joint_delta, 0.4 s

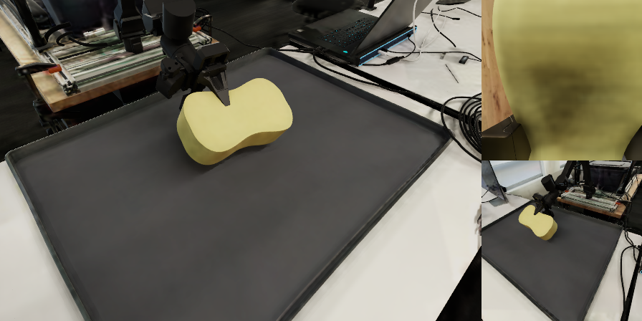R joints -9 114 68 19 -5 83, 551 -67 116, 89 -5 -45, -45 -6 -89, 54. Camera 932 -350 459, -52 47 -71, 65 76 1

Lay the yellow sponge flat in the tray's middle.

R521574521537497575494
